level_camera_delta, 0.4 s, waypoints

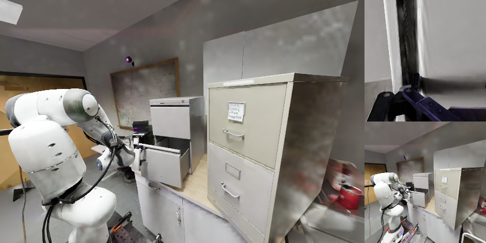R -311 461 874, 45 29 84, -14 96 -25, 88. Camera 730, -1 23 97, 100 5 0

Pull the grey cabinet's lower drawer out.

R473504412496500502500
